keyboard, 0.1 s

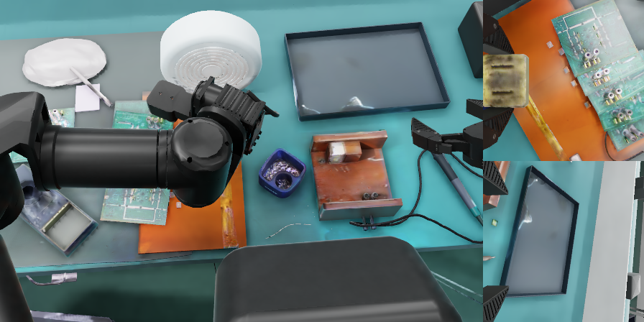R 357 767 482, -28 58 76, 94 0 35, 108. L -44 805 388, -7 100 4, 45 0 89, 67. Camera 911, 0 90 44, 100 0 0

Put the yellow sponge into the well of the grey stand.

L> f1 x13
